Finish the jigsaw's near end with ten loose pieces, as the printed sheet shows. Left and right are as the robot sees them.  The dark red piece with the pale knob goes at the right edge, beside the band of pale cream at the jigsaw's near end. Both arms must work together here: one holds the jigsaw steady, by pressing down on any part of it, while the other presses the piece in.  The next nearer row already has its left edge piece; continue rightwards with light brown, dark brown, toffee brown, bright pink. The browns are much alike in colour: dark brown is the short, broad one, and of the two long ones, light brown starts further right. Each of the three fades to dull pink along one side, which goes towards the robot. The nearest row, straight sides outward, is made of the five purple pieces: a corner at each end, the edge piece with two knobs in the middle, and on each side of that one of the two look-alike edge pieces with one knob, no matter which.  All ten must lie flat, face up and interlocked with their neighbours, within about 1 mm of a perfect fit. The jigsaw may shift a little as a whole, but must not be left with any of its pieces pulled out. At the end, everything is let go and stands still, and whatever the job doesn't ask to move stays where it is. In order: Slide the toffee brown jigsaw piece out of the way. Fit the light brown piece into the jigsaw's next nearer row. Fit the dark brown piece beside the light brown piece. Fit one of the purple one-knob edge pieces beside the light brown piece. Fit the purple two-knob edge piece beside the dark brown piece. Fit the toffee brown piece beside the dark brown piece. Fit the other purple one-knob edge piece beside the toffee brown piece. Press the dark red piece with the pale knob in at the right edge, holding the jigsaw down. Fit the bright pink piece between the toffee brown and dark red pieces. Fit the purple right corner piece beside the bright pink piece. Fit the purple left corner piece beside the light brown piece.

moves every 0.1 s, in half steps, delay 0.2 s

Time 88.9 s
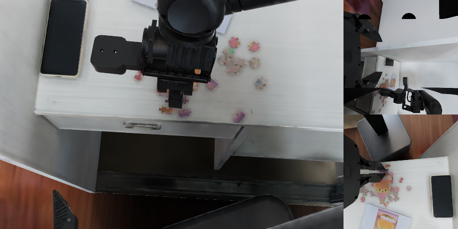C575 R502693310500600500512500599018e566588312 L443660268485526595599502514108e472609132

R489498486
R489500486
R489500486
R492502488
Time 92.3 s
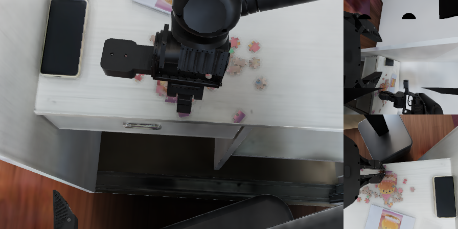C575 R508693310500600499512501599014e573589312 L443660268485526595599502514108e472609132

R521498510
R516496511
R514496510
R514498510
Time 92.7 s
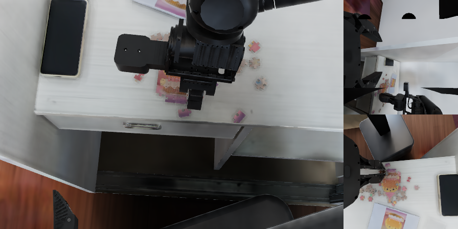C575 R513693312500600499512501599014e577589312 L443660268485526595599502514108e472609132

R513498509
R513498509e510486501
R509496506e506484501
R505496508
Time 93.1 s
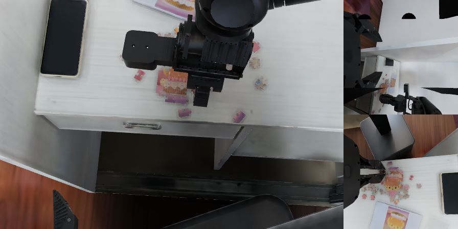C575 R515693313500600499512501599014e579588313 L443660268485526595599502514108e472609132

R502498503
hold
hold
hold
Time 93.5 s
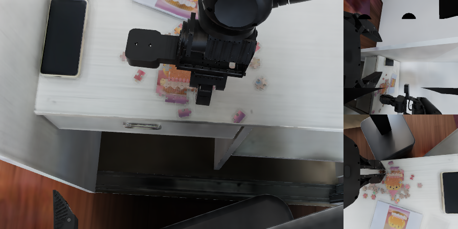C575 R515693314500600499512501599014e578587313 L443660268485526595599502514108e472609132

R490504504
R483508504500498500500
R482510502
R488510500
R490510499
R490510499
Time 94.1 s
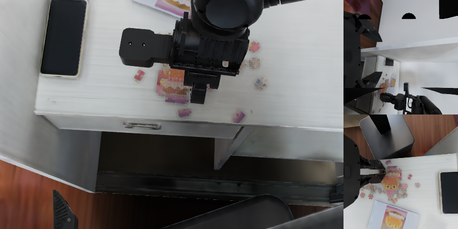C575 R513695315500600500511500599014e576587313 L443660268485526595599502514108e472609132

R490512499500498500500
R492510498
R495508496
R499504498
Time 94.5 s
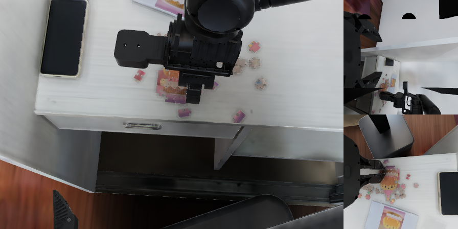C575 R511696315500600500510500599014e575588313 L443660268485526595599502514108e472609132

hold
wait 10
R498502501
hold
hold
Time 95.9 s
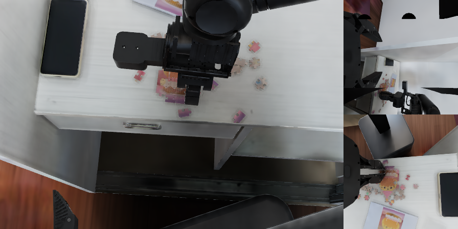C575 R510697315500600500510500599014e574589312 L443660268485526595599502514108e472609132

hold
hold
hold
hold
hold
hold
hold
hold
hold
hold
hold
R499500498
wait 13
R502500499500500500514
R502500499500500500505
hold
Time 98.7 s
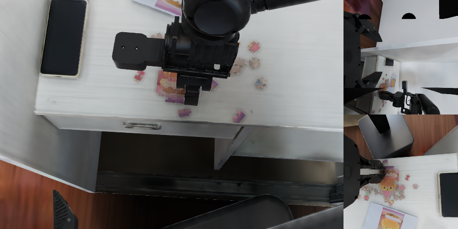C575 R510697315500600500510500599016e574589312 L443660268485526595599502514108e472609132

hold
hold
hold
R500496500
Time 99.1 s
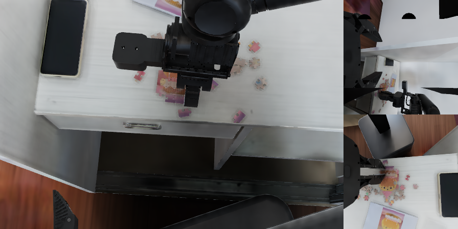C575 R510697315500600500510500599019e574589312 L443660268485526595599502514108e472609132

R500492500
R501492502500500500488
R501494502500500500488
R501502502500500500491
R499508503
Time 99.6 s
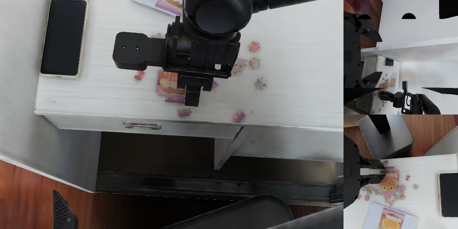C575 R511696314500600499510501599008e574589312 L443660268485526595599502514108e472609132

R502512499
R504512495
R504508495
R504508495
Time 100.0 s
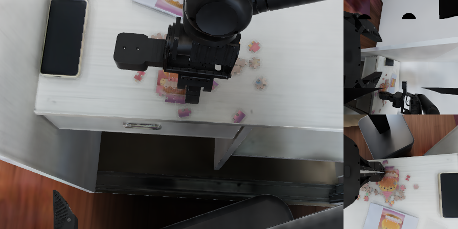C575 R511697314500600499510501599005e574589312 L443660268485526595599502514108e472609132

R502508496
R503504498
R502502499
hold
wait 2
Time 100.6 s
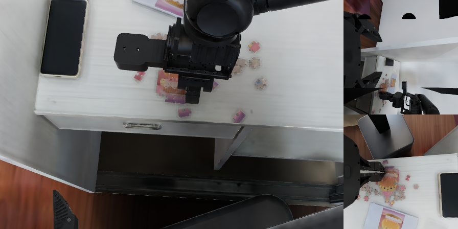C575 R511697314500600499510501599005e574589312 L443660268485526595599502514108e472609132

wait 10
R494492509
R487480520
R489460519503482501522
R493446512503466501522
R497462502503438501516
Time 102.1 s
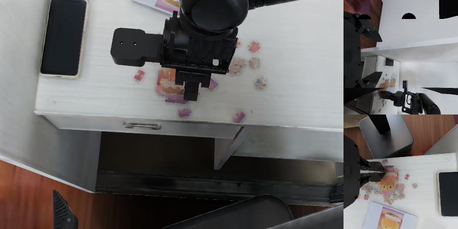C575 R509694317500600499506501600009e573586313 L443660268485526595599502514108e472609132

R499484506503418501506
R515500498501430497500e512444500
R531504504501450497500e518452498
R537506510502466499500
